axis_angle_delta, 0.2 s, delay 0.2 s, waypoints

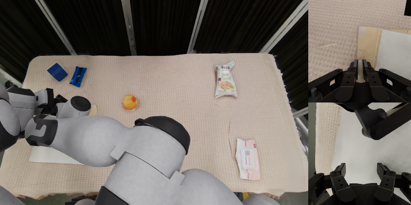R 327 408 37, -20 59 -78, 27 -73 -63, 59. L 470 363 23, 16 -59 -79, -97 -25 -1, 9. Camera 162 -36 873, 37 0 -93, -1 -100 0

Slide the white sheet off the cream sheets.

right position: 0.4 0.6 -0.8; rotation: -0.22 0.67 -0.71 0.6; gripper: 6.0
left position: -0.6 0.1 -0.2; rotation: 0.29 0.71 -0.64 0.9; gripper: 0.0
